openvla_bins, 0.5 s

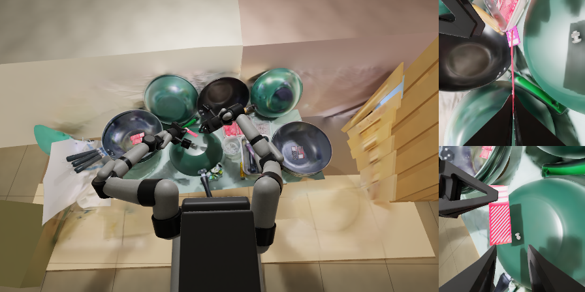R -88 -83 1285, -74 33 59, 50 -33 80, 33. L -179 -83 1302, 53 -24 81, -38 79 49, 1. Camera 1313, 1 -46 -89

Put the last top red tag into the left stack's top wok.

143 120 114 128 128 128 91 84 127 117 112 104 95 0
